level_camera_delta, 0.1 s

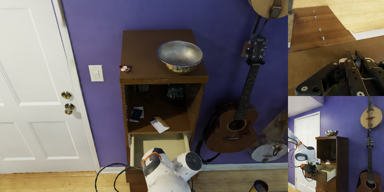R 88 1047 563, -26 92 31, -96 -27 -2, 12. Camera 1199, 0 68 74, 100 0 0

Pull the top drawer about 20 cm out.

R500500490498499499488
